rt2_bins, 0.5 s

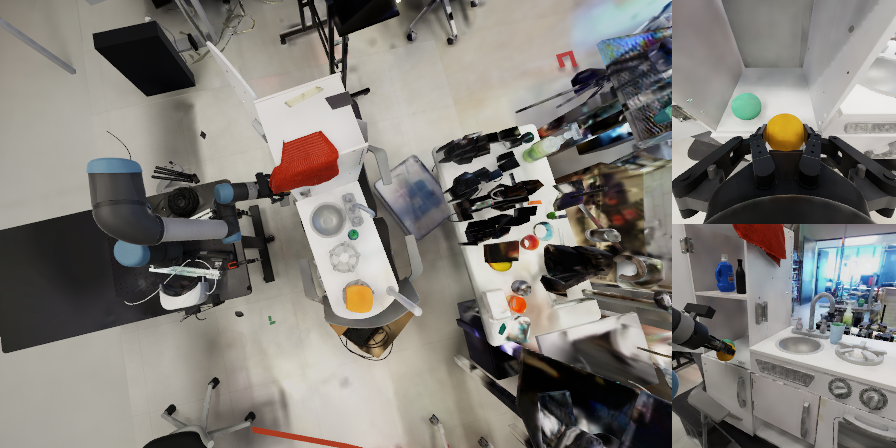R 618 179 69, 76 11 -64, 14 -99 0, 52. Camera 787 -155 1200, 2 11 -99, 98 -20 0

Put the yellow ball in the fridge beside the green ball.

0 174 135 112 128 128 128 220
